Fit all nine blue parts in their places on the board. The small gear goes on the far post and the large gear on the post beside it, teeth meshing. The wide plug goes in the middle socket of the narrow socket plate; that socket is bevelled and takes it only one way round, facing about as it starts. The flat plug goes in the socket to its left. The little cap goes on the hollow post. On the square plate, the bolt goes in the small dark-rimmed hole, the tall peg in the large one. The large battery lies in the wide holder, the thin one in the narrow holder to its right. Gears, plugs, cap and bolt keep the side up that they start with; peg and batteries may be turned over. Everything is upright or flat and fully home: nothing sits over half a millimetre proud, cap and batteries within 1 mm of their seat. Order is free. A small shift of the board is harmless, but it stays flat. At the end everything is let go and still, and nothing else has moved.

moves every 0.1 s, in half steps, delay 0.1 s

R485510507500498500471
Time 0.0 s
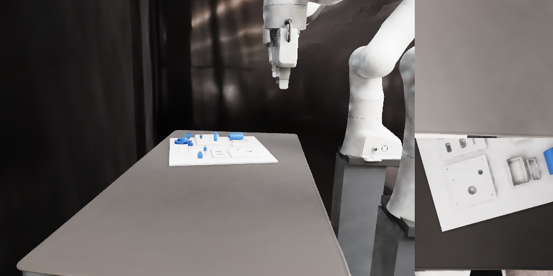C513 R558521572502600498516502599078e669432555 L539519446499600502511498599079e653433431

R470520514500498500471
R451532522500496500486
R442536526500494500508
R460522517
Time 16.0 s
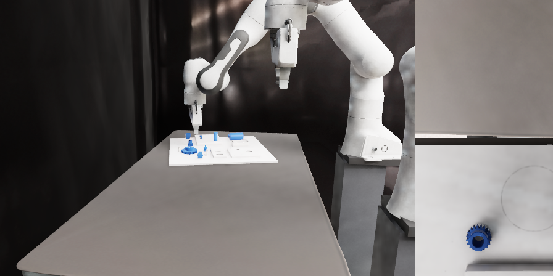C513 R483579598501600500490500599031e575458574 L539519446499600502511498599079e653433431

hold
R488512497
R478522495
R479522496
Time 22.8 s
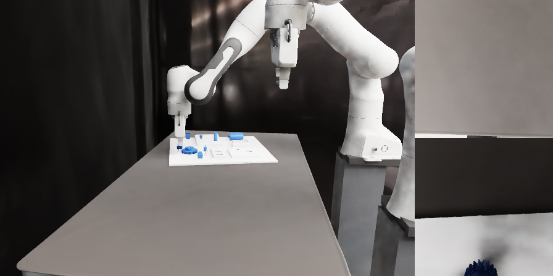C513 R470586574501600500494500600014e567468564 L539519446499600502511498599079e653433431

R498510501
R497510500
R499512498
R500512500
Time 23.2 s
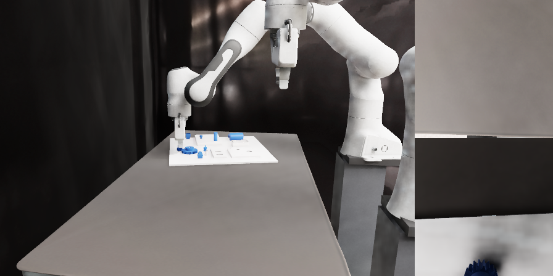C513 R470587574501600500494500600014e566469564 L539519446499600502511498599079e653433431

R500508500
R499506498
R499504498
R497504500
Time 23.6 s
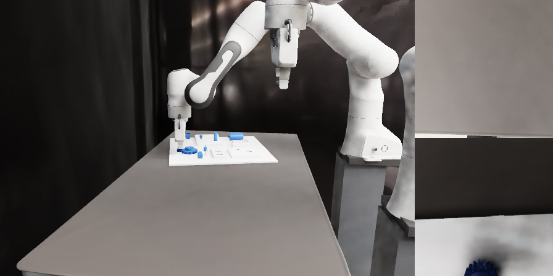C513 R470588574501600500494500600014e566470564 L539519446499600502511498599079e653433431

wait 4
R500502500499500498514
R500500500499500498510
R500500500500500500507
hold
hold
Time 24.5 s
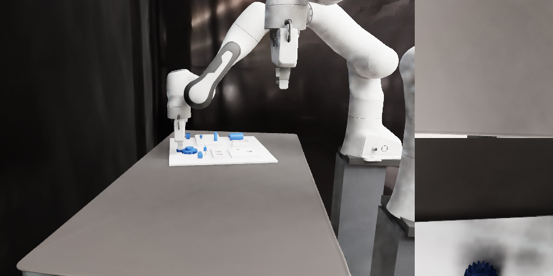C513 R469589574501600500494500600023e565470565 L539519446499600502511498599079e653433431

hold
hold
R503488500
R500478500
R503468510
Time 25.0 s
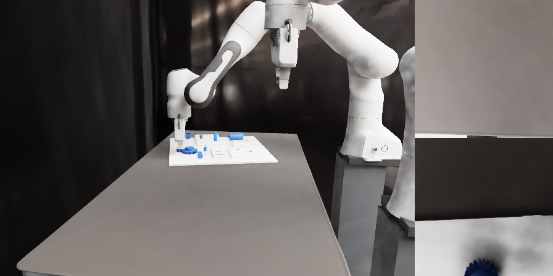C513 R469587574501600500494500600023e566469565 L539519446499600502511498599079e653433431

R506466521
R512478547500498500505
R513486564500498500505
R508496542
